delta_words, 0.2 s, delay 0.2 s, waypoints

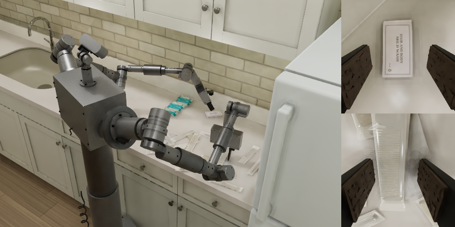R 268 1248 1445, -1 100 -1, 90 0 -43, 43. L 230 1200 1838, 46 88 9, 17 1 -98, 55. Camera 1275, 0 56 83, 100 0 0

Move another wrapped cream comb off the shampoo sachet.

R left 2 down 1 away 2 tipaway 1 open 1 L left 3 down 6 away 1 tipaway 0 close 1
